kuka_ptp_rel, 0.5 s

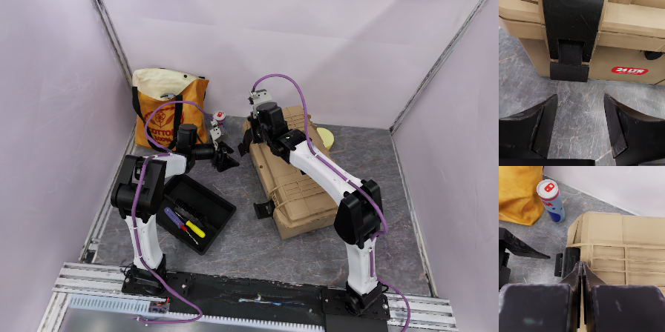R joints 39 120 110 -20 14 5, 481 43 231, 80 36 -48, 42 -90 2, 0. L joints -6 112 62 20 59 19, 440 117 118, 36 -90 -25, -91 -40 12, 60. Camera -144 30 953, 55 3 -84, 9 -100 3

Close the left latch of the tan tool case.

R: PTP_REL {A1 -0.09, A2 0.20, A3 0.40, A4 -0.35, A5 -0.06, A6 0.27}
L: PTP_REL {A1 0.00, A2 0.00, A3 0.32, A4 -0.66, A5 0.08, A6 0.19}
L: GRIP(60.0)
